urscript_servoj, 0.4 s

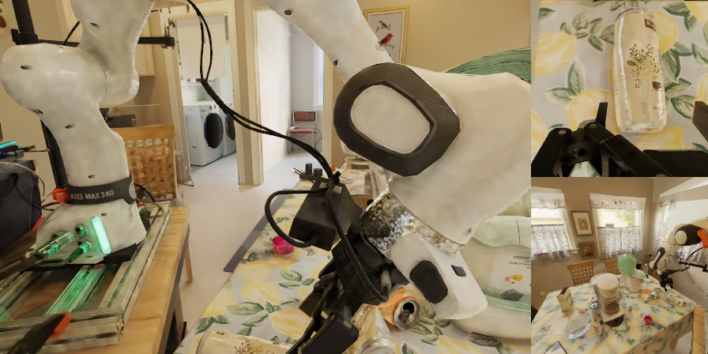R joints -21 38 -20 -108 3 110 -17, 333 -325 89, -52 25 -81, 42 91 1, 79. Camera 260 -633 383, 12 96 -27, 99 -14 -4
servoj([-0.3732, 0.6669, -0.3508, -1.8796, 0.0576, 1.9276, -0.3014])
rq_move(26)

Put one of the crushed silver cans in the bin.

servoj([-0.3982, 0.7605, -0.3247, -1.8717, 0.0791, 2.0246, -0.2971])
rq_move(27)
